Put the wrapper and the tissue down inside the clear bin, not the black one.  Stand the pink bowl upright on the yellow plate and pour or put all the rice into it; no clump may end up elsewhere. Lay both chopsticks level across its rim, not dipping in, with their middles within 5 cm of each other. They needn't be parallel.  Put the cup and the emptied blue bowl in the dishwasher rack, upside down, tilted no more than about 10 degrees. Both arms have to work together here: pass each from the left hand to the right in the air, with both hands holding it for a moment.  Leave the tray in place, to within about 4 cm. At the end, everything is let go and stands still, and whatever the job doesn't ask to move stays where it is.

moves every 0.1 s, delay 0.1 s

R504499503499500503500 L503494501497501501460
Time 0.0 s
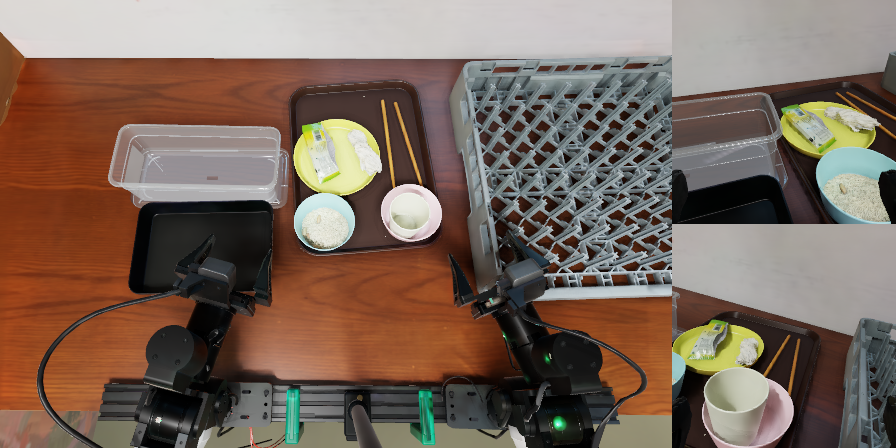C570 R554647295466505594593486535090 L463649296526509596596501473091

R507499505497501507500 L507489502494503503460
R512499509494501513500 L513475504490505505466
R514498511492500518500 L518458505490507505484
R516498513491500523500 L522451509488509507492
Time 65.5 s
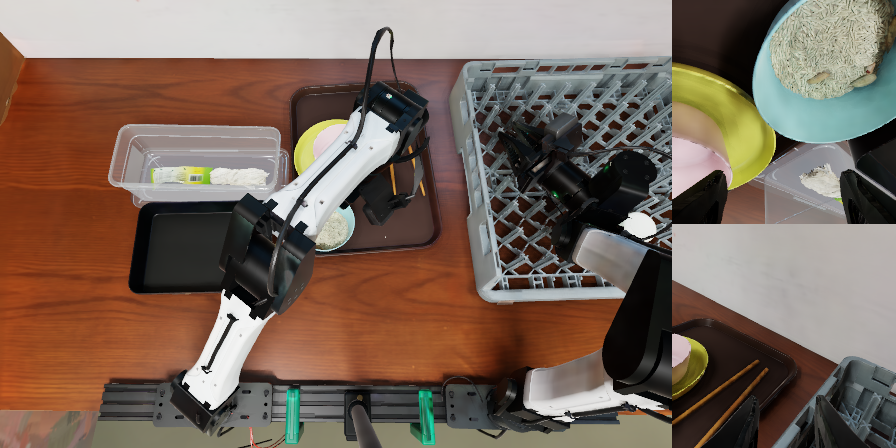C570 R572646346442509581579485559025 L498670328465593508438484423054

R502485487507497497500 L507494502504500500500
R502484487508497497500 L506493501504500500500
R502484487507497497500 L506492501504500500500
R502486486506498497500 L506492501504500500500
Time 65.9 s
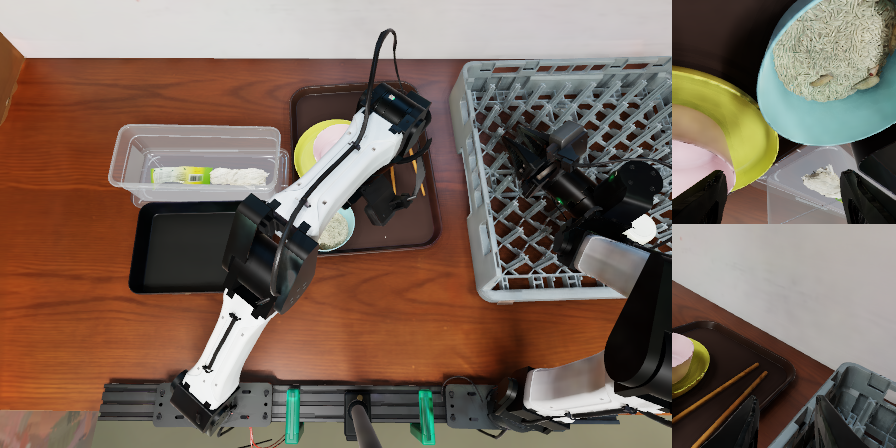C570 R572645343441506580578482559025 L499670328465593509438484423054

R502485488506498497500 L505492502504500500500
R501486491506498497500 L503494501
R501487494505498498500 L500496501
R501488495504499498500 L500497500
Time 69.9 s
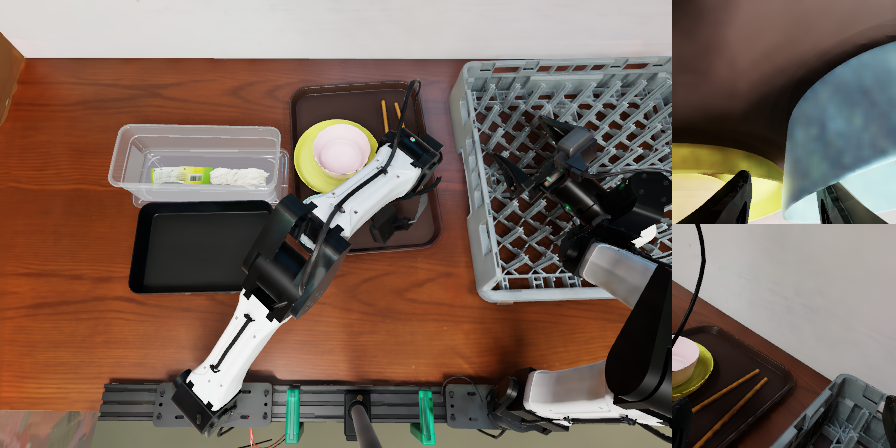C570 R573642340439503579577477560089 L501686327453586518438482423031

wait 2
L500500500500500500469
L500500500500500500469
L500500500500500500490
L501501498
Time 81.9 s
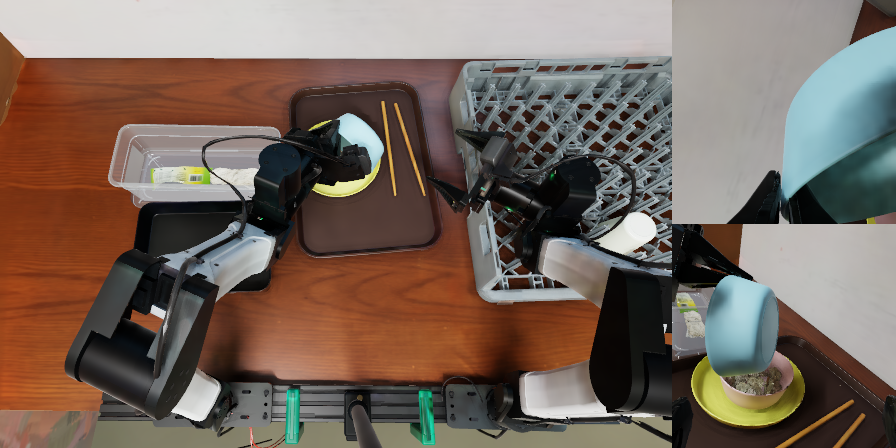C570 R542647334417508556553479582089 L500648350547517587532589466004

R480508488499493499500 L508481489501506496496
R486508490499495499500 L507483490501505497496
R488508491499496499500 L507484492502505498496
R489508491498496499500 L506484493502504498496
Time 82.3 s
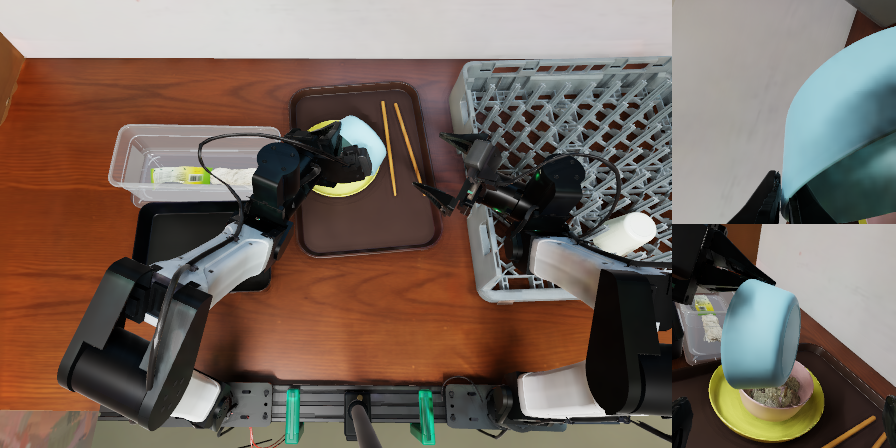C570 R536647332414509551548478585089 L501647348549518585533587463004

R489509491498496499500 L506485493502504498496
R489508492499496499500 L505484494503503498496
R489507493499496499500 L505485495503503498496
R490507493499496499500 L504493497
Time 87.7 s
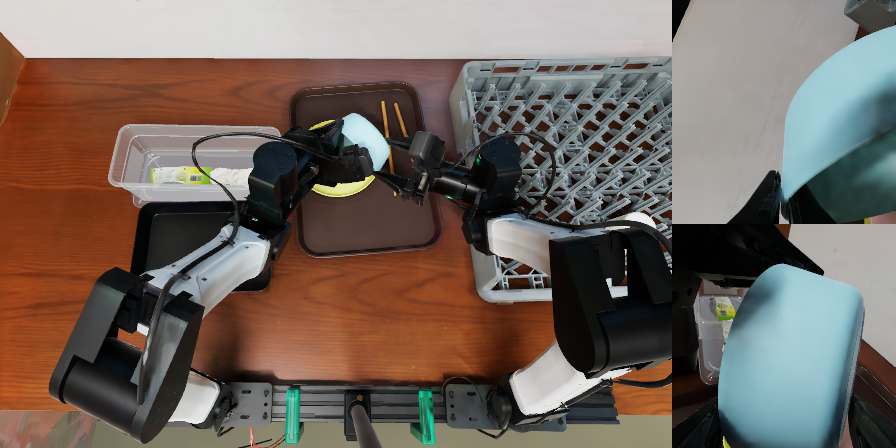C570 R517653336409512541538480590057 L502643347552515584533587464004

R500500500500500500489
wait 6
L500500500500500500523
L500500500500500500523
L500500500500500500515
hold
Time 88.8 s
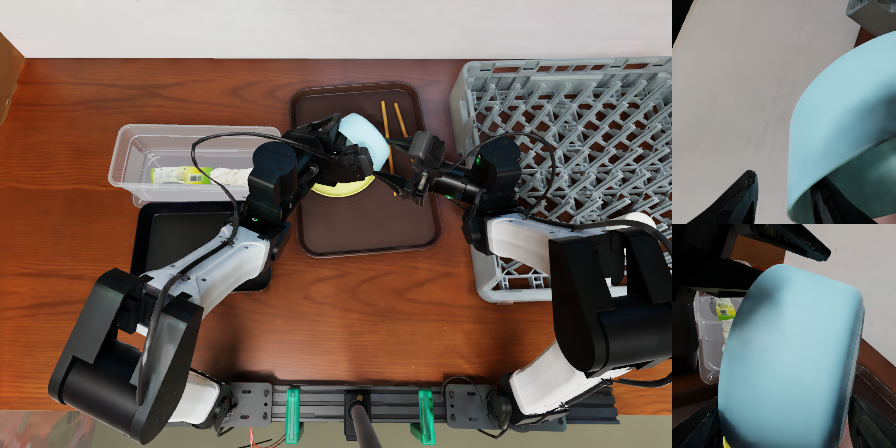C570 R517653336409512541538480590057 L502643347552515584533587464025

L500502500
hold
L492502493
L484502486
R508493506 L486504487496499499500
R516488512 L488506494492498496500
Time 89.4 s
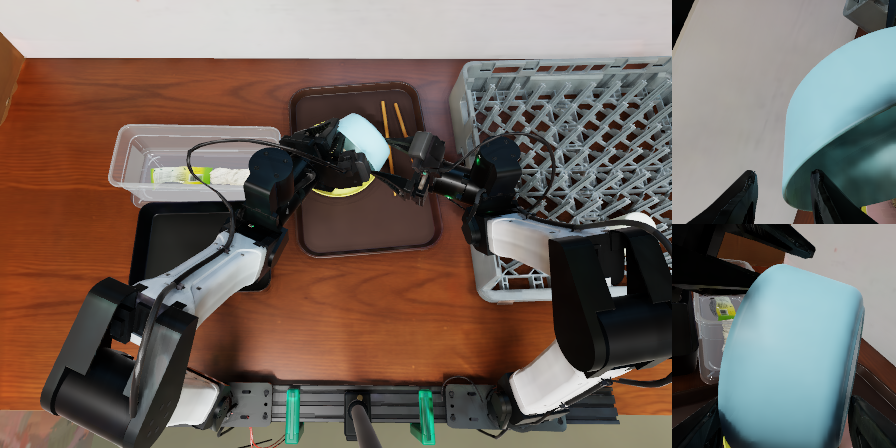C570 R517653336409512541538481590057 L500643344552515584534587464026

R527483514502502496490 L498511505486497494500
R538482514505505493490 L505513512483495491500
R535478508509504492490 L509504516487495491500
R536471506514504489490 L513502521487494490500
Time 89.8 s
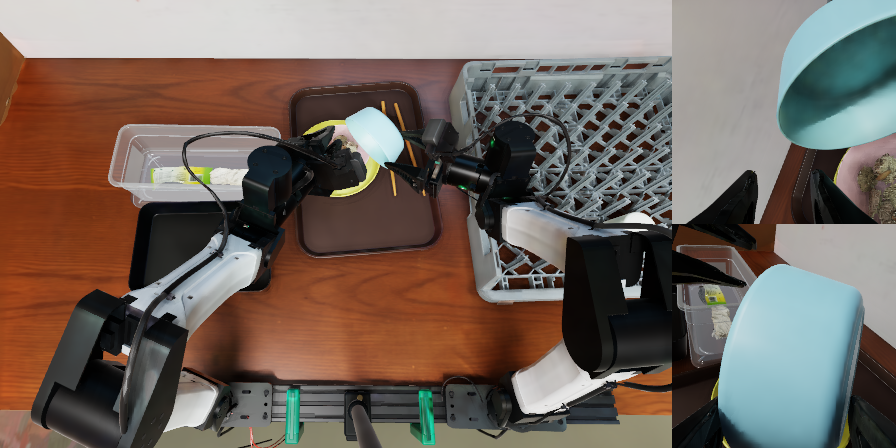C570 R525653341412519544542486590057 L499645343550523583539580454026

R538472504515505486490 L516511521484494490500
R535475503516505487490 L515511519486494491500
R537476505517506485490 L515510519485493491500
R541478506514508483490 L517510519484493491500
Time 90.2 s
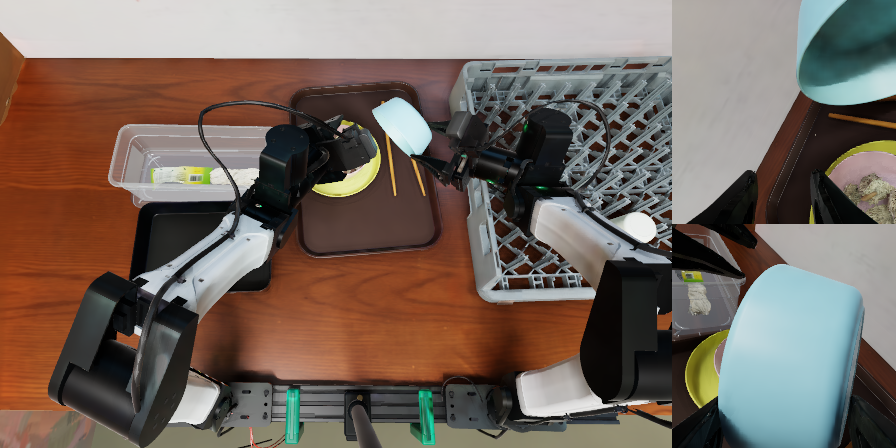C570 R536649342417526550544476586057 L503647348548531582549568445026

R537480506514507485490 L515508518486494491500
R540478507515507483490 L516510518486493491500
R542481506512507481490 L517512518484492491500
R537482505511506483490 L516511516486493492500
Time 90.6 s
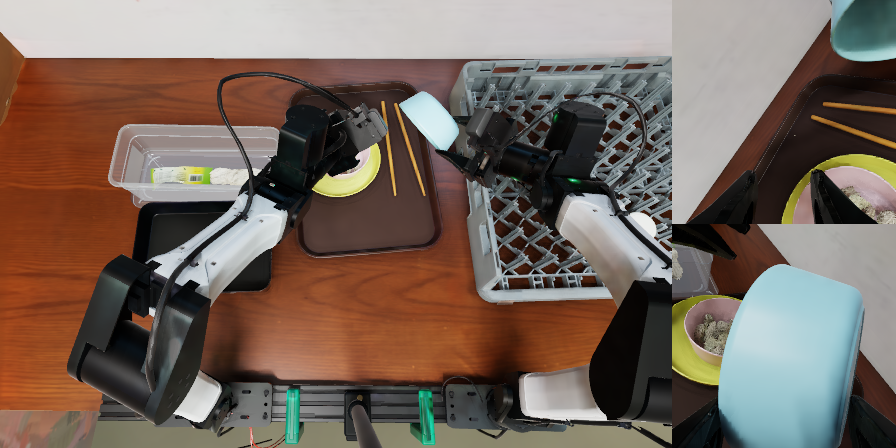C570 R547647343426535557546466582057 L508648353546540579557555439026

R539481506513506481490 L516511516485492491500
R542483505511505479490 L518513517483491491500
R535485504509504482490 L516511514487492493500
R537485505509503480490 L517512513486491492500
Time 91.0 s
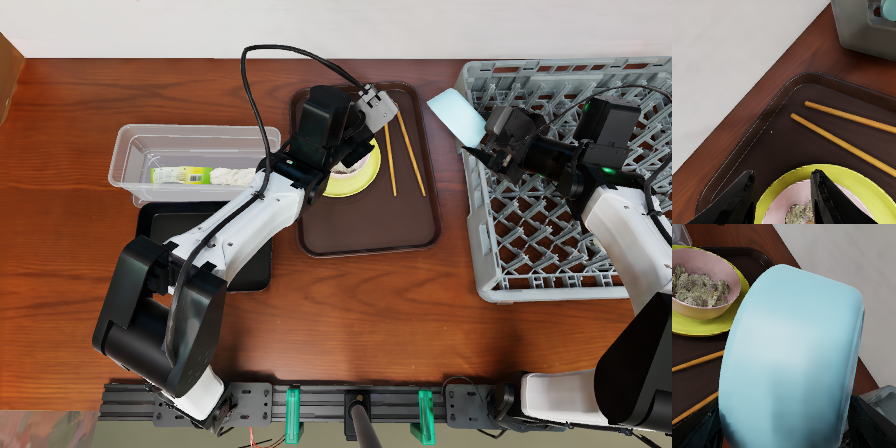C570 R559646345437545563545455577056 L512651356544549575566539436026

R540488504507503477490 L518514512484489492500
R547490505506503474490 L521516513482486491500
R549492506506503472490 L522517511481485491500
R548498506503502472490 L521517510481483491500
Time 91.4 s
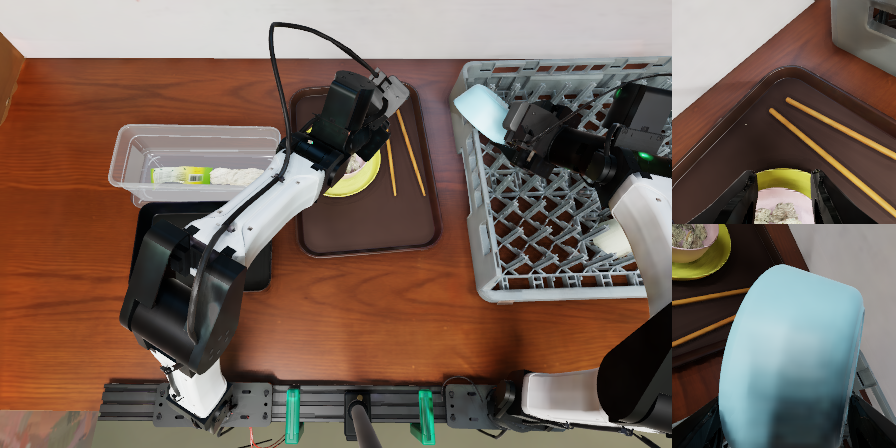C570 R570644346449555566537444574056 L518654358540559570575523438026

R547505506500502472490 L520516509481482491500
R546509505498501472490 L519517507482481492500
R546509504498501472490 L519517505482480493500
R545508504497501472490 L517518501483479494500
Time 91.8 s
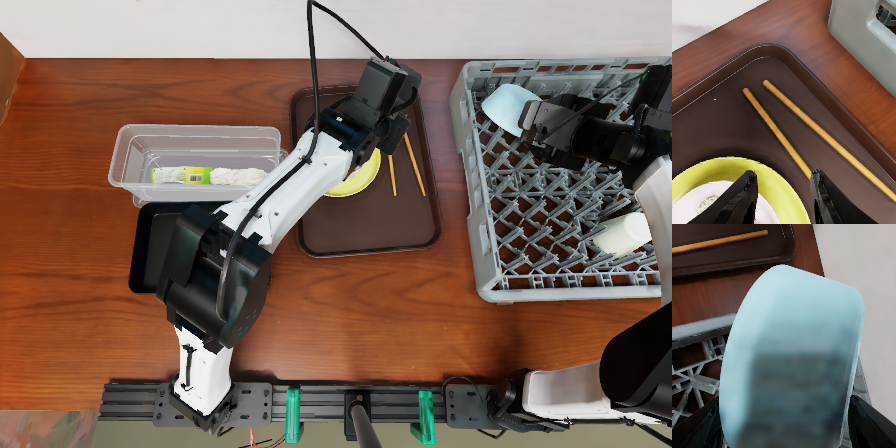C570 R583644348467567566522437575056 L524657359533571562585505448026

R544507503496501473490 L516519500484478494500
R540507502496501475490 L514519497485477495500
R538507501496501478490 L512520495486476496500
R532506499496501482490 L511521493486476498500
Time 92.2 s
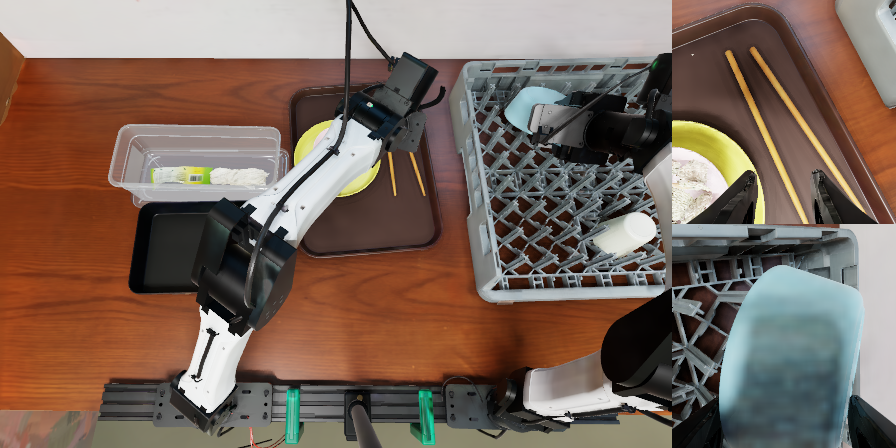C570 R593647350485576564507436577056 L529660356525580554594493467026

R527505498497501486490 L510521492487476498500
R519503498498501490490 L507518497492482499500
R514501498498500494490 L505517497494483499500
R510500498499500497490 L503516497494484501500
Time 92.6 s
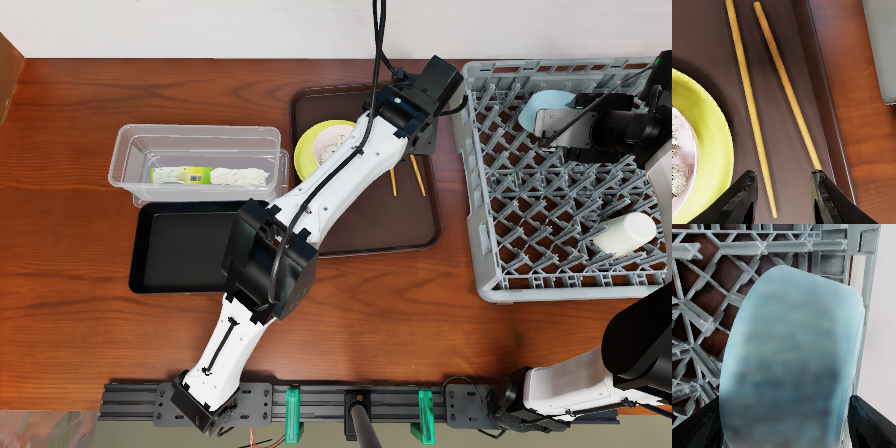C570 R599648350495578562499438579056 L532663352516587547599488488026

R508500498 L504517496493485501500
R507500497 L504517499496490501500
R507500497 L503517499496491501500
R505500498 L501516497495491502500
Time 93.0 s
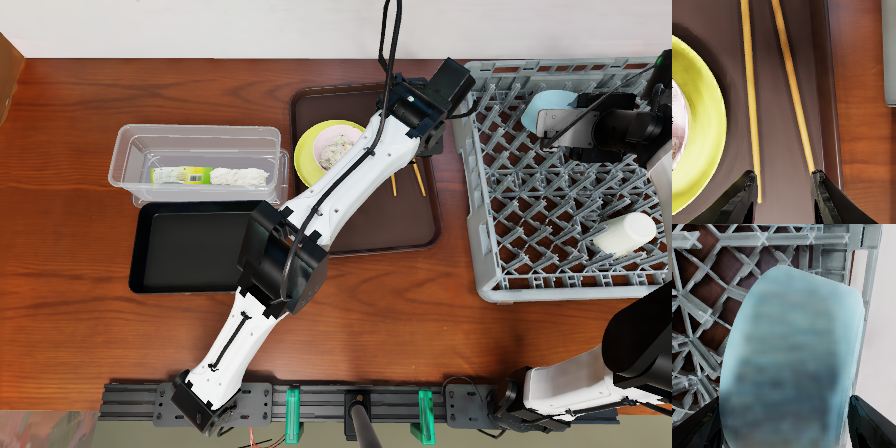C570 R600648350496579562497438579056 L533664350511589544599487501026

R503500499 L502517496495491503500
L503518496496492503500
L503518496496492503500
L502516498497494503500
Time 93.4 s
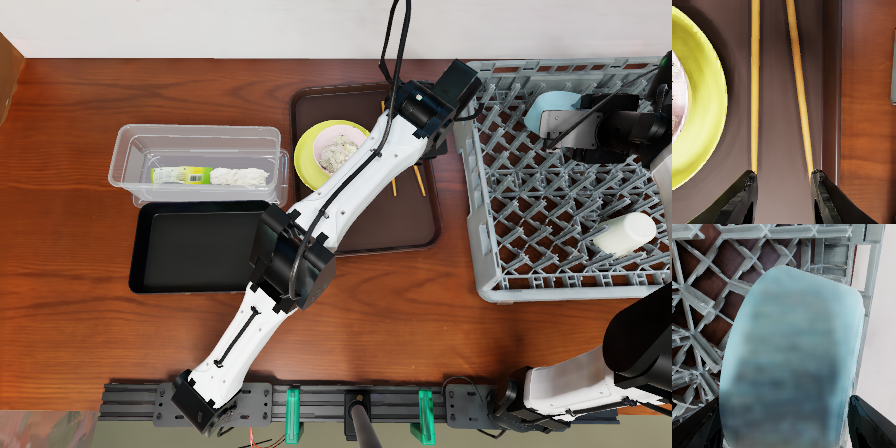C570 R601648349497579561497439579056 L534665348507591540599488510026

L501515501498496502500
L500515502499498502500
L499514501499499503500
L498514501499500503500
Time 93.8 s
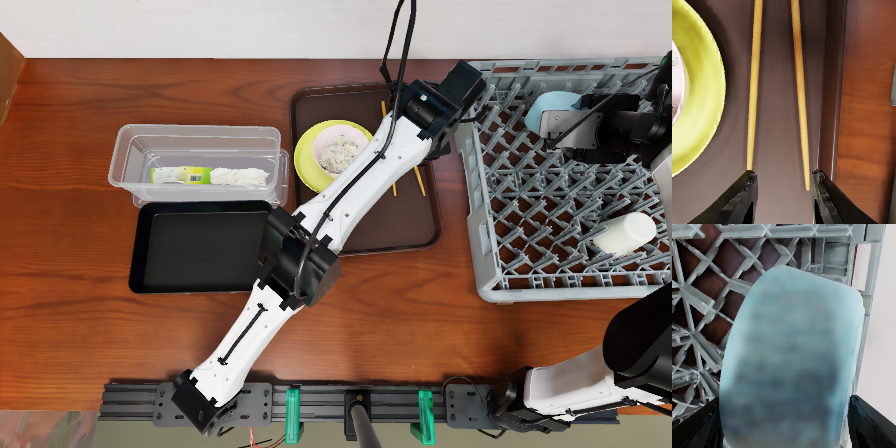C570 R601648349497579561497439579056 L534666348506592539598487515026

L498515501499500504500
L498514500499500504500
L498513500499500503500
L499506499
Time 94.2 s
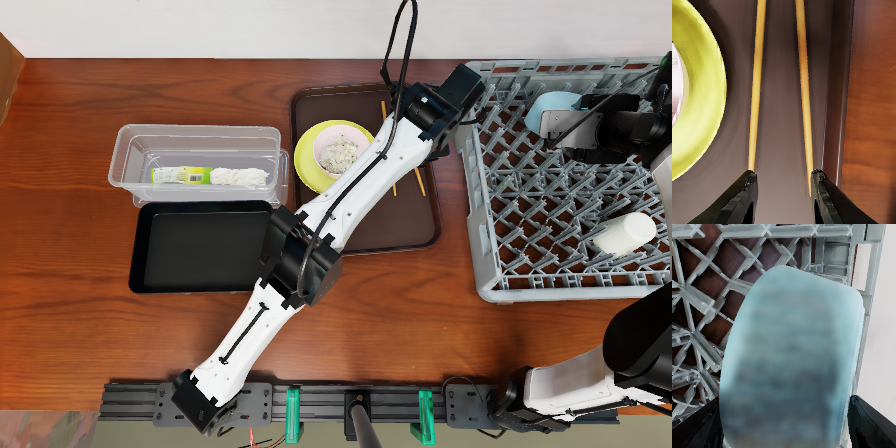C570 R601648349497579561497439579056 L534668348504592539598489515026

hold
hold
L500496500
L501495500
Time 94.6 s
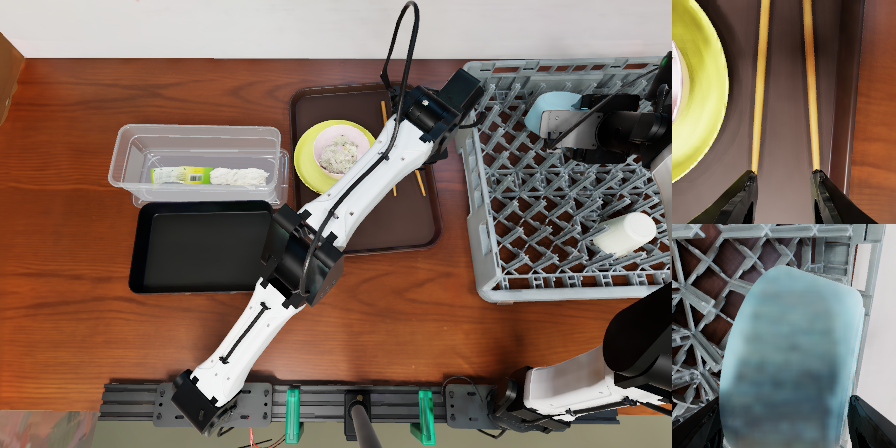C570 R601648349497579561497439579056 L534670348503592538598491515026

L501495500
L500495500
L500495500
L500495500
L500493500
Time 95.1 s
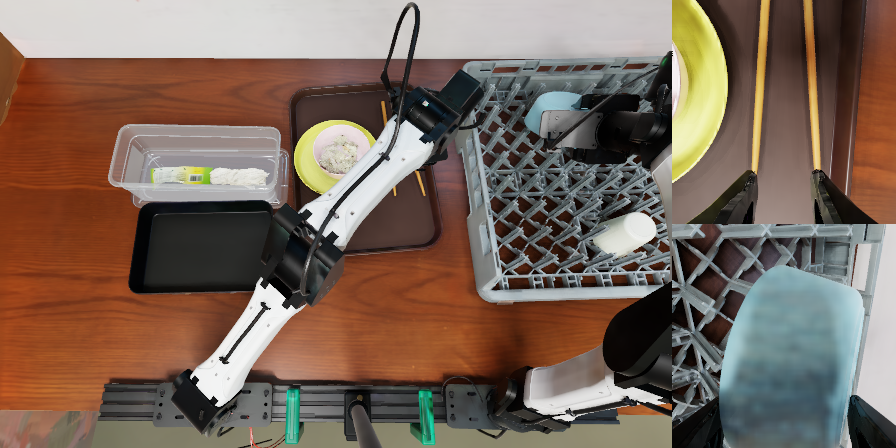C570 R601648349497579561497439579056 L534671348503593538598491515026

L500493500
L500493500
L500494500
L500495500
L500498500
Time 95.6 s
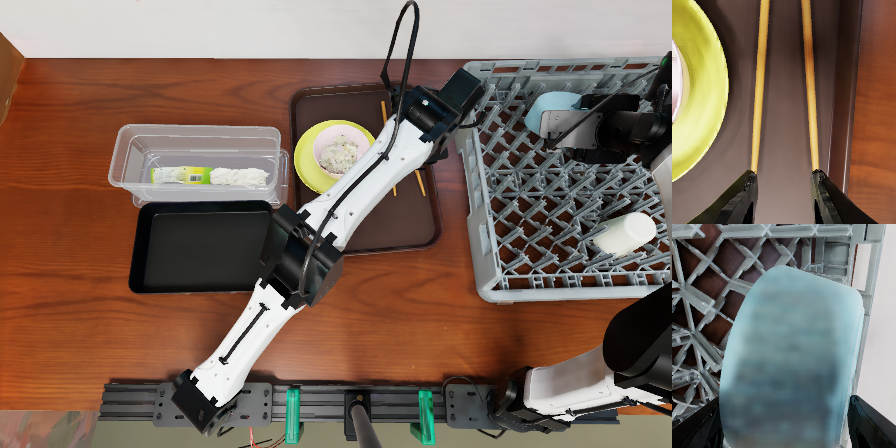C570 R601648349497579561497439579056 L534670348503592538598490515026

hold
hold
hold
R499510501 L501512501500501502540
R499520502501500500490 L503523502500501504540
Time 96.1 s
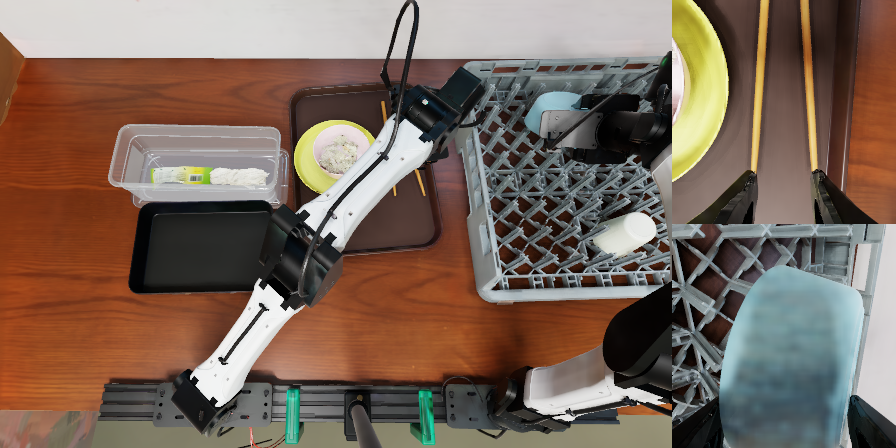C570 R601648349497579561497439579056 L534669348504592539598490515036

R499532501 L502536502499501506526
R497544495 L503546503499501507507
R496537493496500502490 L500547501497501508500
R496532492497500502490 L497554499496501509500
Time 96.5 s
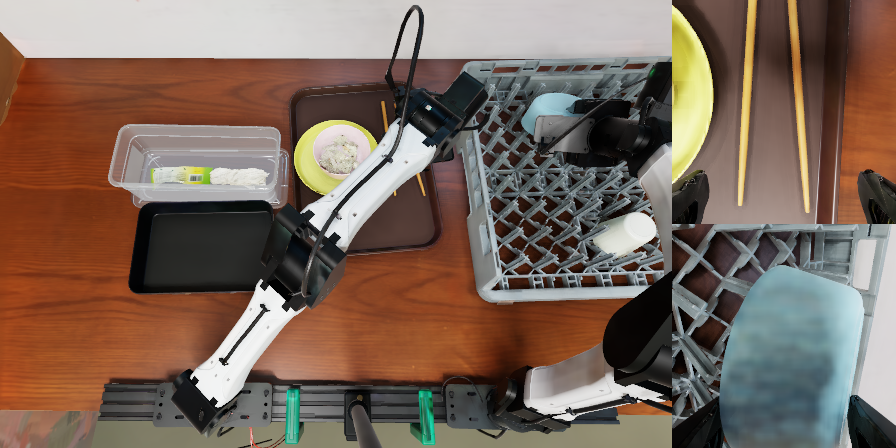C570 R602654351498577564496436577056 L536672350504591542598489514071

R497528493 L497554499496501508500
R497526492 L496548498496501507500
R497526490497500501490 L495546496496501507500
R497525490 L495545496496501506500
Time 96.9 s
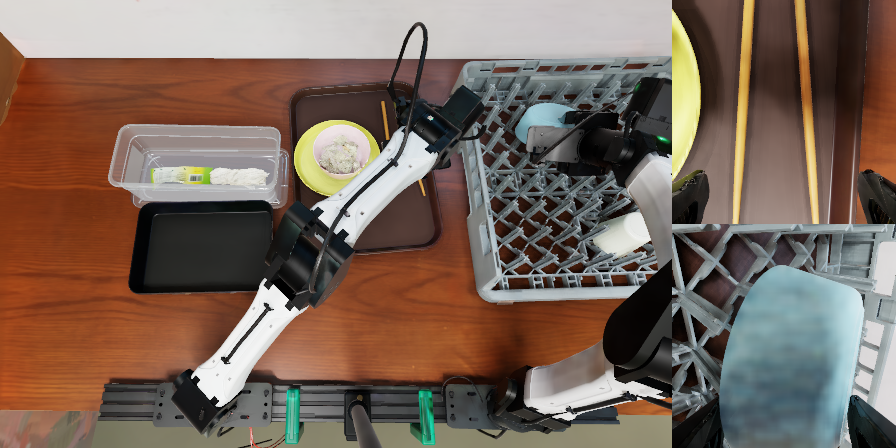C570 R602660351498577564496436577056 L536680350501591542599492515071

R497523490 L495541496496501506500
R498522490 L496535496496501505500
R498521492 L497532497497501505500
R498518492 L496532496496501505500
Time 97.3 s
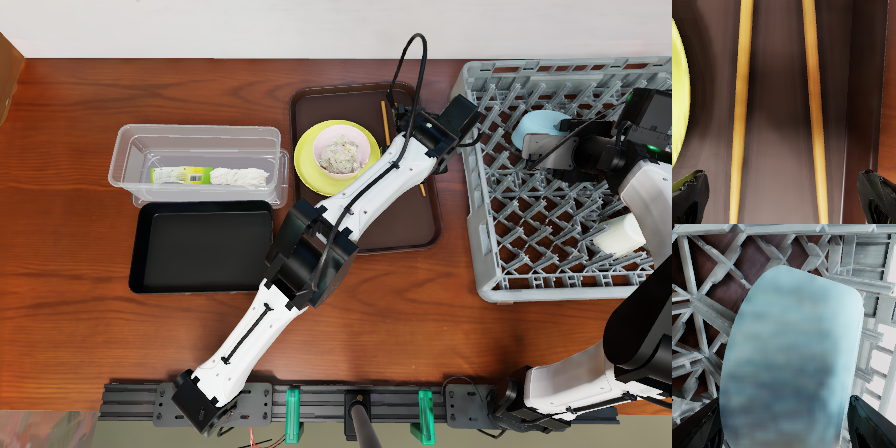C570 R602664350498577564497436577056 L536685350500591542599493515071

R498518493 L496532496496501505500
R498518493 L496533496496501505500
R498516493 L496535496496501505500
R497515492 L495537496496501505500
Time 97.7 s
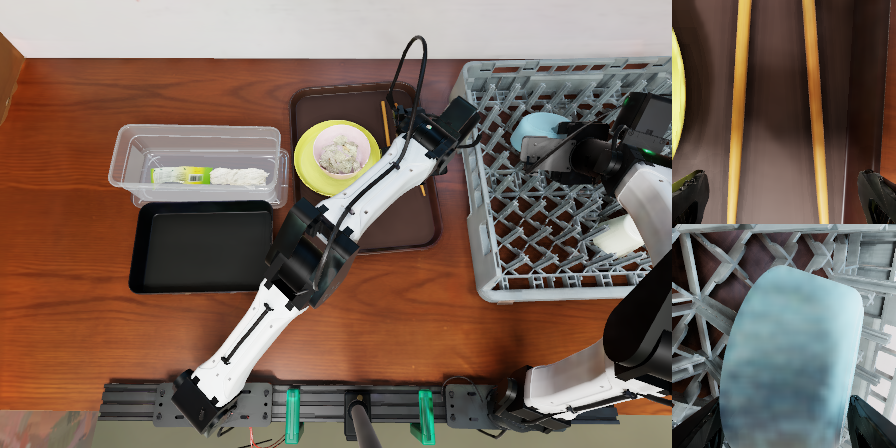C570 R602666349498577564497436577056 L536686350500591542599493515071

R497512493 L495535496496501505500
R498512494 L495532495496501505500
R498512494 L496529496496501505500
R497512494 L496528496496501505500
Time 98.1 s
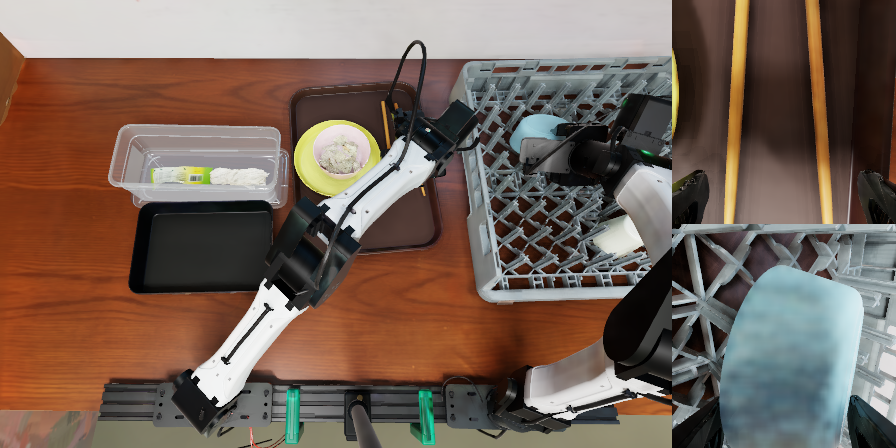C570 R602667349498577564497436577056 L536688350500591542599493515071

R498509494 L496527496496501505500
R499505497 L496527496496501505500
R500502499 L496522497497501504500
R500502499 L499511499
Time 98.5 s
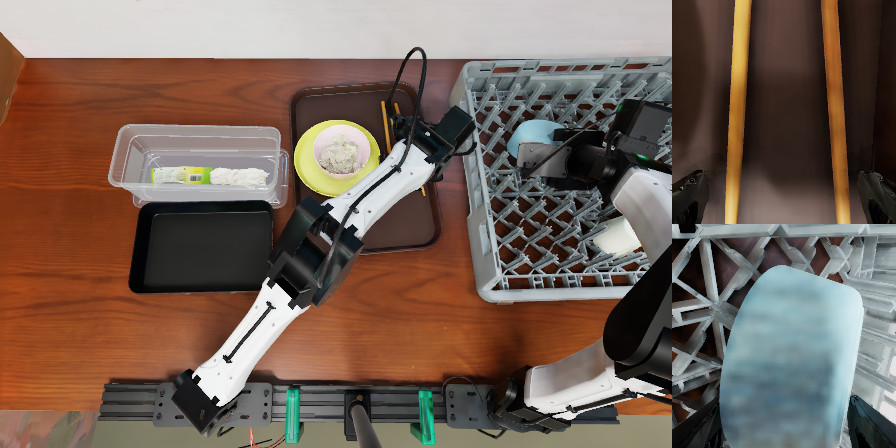C570 R601669348497578563497437578056 L535693349498592540599496514071

R500501499 L500505500
L499505500
L500504500
L500504500
L500504500
L499504500
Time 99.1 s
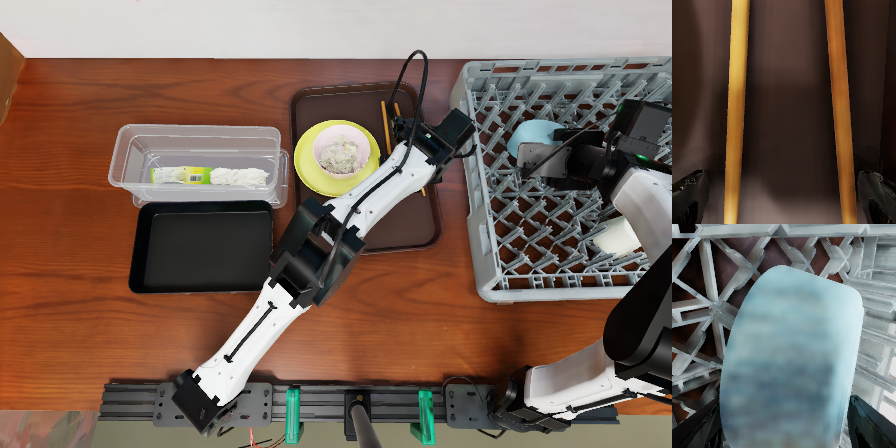C570 R601669348497578563497437578056 L535693349497592540599497514071

L499504500
L499504500
L499504499
R500504495499501500514 L500504499499500500460
R500507492497501500514 L500504499499500500460
R500507491495501500509 L499504498498500500460
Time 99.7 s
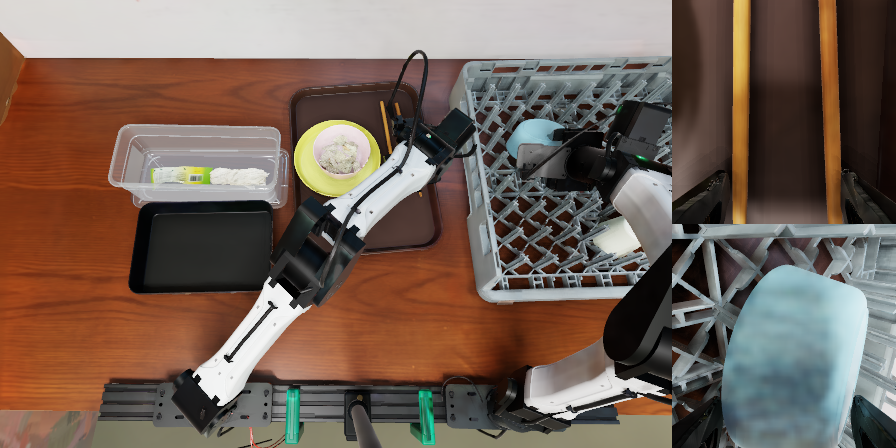C570 R601670347497579562497438579064 L536693350497591540599497514042

R502501495494501499500 L498504497498500501474
R503500496493501499500 L498504497498500501485
R505498501494501497500 L497504497498500501495
R507494506495501496500 L498504497498500501495
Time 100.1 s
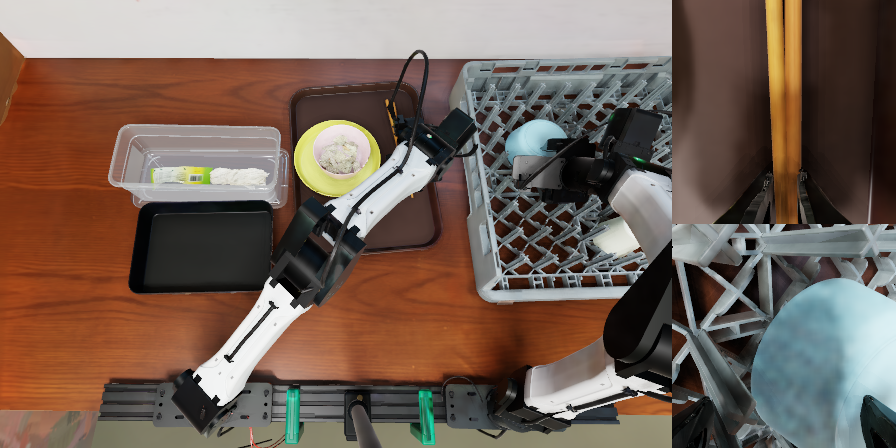C570 R600675342494585553498447585068 L536693350498591541599496513012

R507498505494501496500 L498504497498500501495
R506500504495501496500 L498503497
R505503503495501496500 L499503497
R505503503496502496500 L499495497
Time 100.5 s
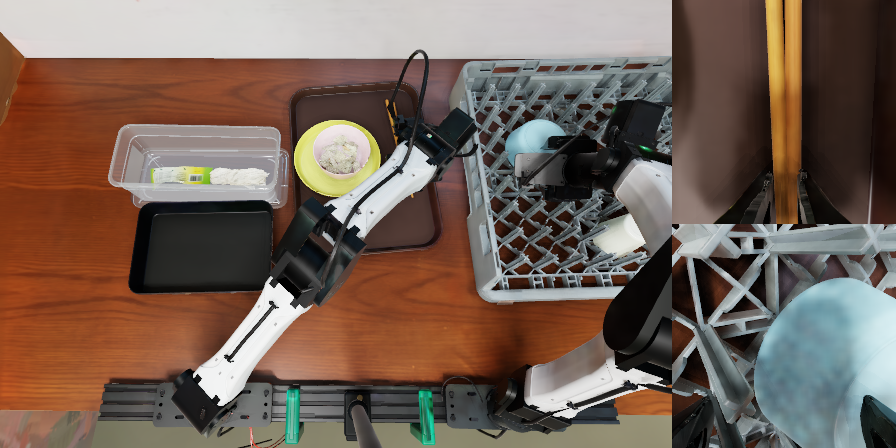C570 R600674342493587548497451587068 L536693350498591541599496513012

R505503504497502496500 L499487498
R506493501497502496500 L500474500501500498490
R506484499497502496500 L503461503504500496490
R506469497499502496500 L505445504506500493490
